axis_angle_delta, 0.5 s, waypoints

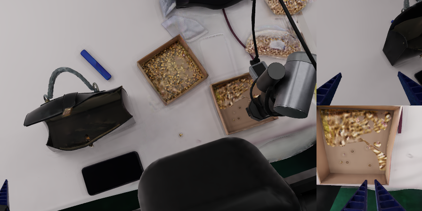R 193 -299 70, 1 0 -100, 6 -100 0, 15. L 240 408 198, 74 -33 -59, -40 -92 2, 103. Camera 140 18 1096, 15 -5 -99, -32 -95 0

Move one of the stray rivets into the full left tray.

right position: 0.0 0.1 -5.4; rotation: 0.80 -0.07 0.59 0.1; gripper: 1.6
